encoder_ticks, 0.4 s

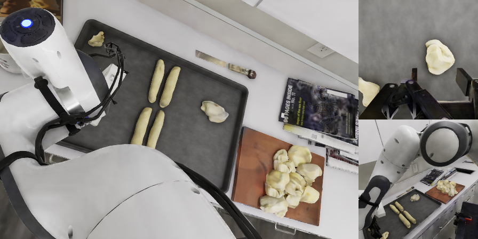R joints 22 45 2 -90 -9 129 -34, 627 245 59, -5 -13 -99, -88 47 -2, 58. Camera 449 200 724, 19 -32 -93, -7 -95 32
2294,2561,2067,1023,1945,3518,1659,58

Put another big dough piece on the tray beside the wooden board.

2255,2443,2067,872,1944,3552,1636,80
